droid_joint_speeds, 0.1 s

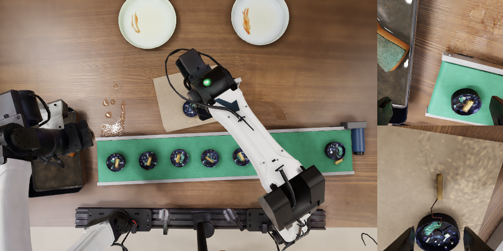R joints 33 129 108 -70 0 102, 364 -13 62, -2 -1 -100, -94 -35 2, 43. L joints 18 91 72 -73 -1 1, 256 333 138, -1 0 -100, 31 -95 0, 82. Camera 288 32 749, 1 0 -100, 0 -100 0

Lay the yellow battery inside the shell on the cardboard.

[-0.22, -0.10, -0.32, 0.27, -0.02, -0.15, 0.65, 0.00, 0.00, 0.00, 0.00, 0.00, 0.00, 0.12]
